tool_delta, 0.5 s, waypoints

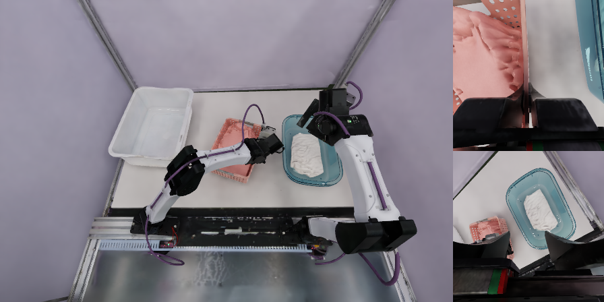R 302 586 417, 28 72 63, 81 17 -56, 85. L 115 800 430, 15 77 62, 93 11 -36, 4. Camera 859, -3 87 49, 100 3 0

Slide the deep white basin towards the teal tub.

R500500500 L577395384510500493496
